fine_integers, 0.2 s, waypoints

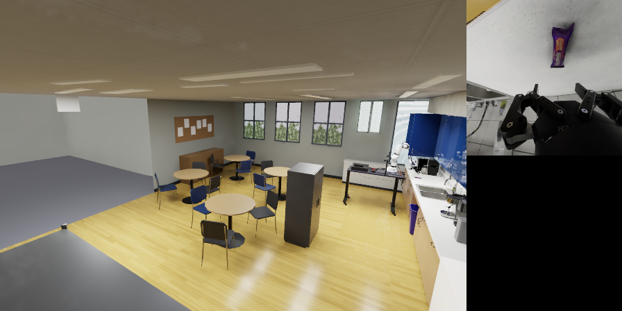R 469 -31 115, 60 -24 -77, 36 93 -2, 87. Camera -350 -6208 1535, -54 82 -21, 83 55 0
46932,-3095,11478,4383,24111,-1843,8720

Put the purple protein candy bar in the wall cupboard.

46096,-1151,10032,3672,24250,-1370,8687
